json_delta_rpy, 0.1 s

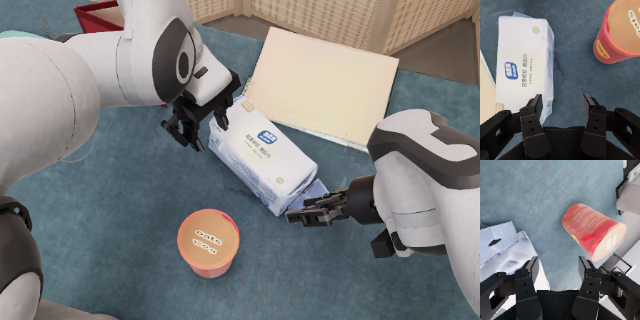R 303 -57 144, -8 72 -68, -66 48 58, 50. L 395 131 172, -16 -26 -95, -85 53 0, 50. Camera 21 -9 1005, 37 9 -92, 22 -97 0

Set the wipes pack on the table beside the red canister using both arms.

{"right": {"position": {"x": 4.5, "y": -2.0, "z": -1.5}, "rotation": {"roll": -2.6, "pitch": -2.9, "yaw": 0.5}}, "left": {"position": {"x": 12.4, "y": 2.8, "z": -3.2}, "rotation": {"roll": 0.0, "pitch": -0.2, "yaw": -0.2}}}
